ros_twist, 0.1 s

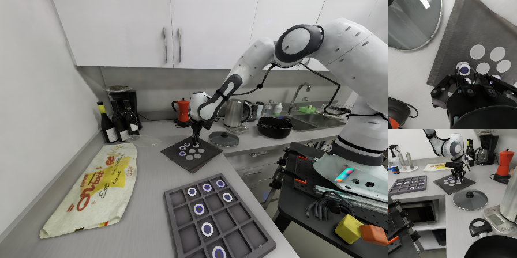R 673 62 31, 0 0 -100, -25 97 0, 35. Camera 299 654 498, 49 -74 -46, -83 -56 2

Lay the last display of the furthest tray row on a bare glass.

twist: {linear: {x: 0.000, y: 0.000, z: 0.000}, angular: {x: 0.00, y: 0.00, z: 0.00}}
gripper: {position: 0.000}
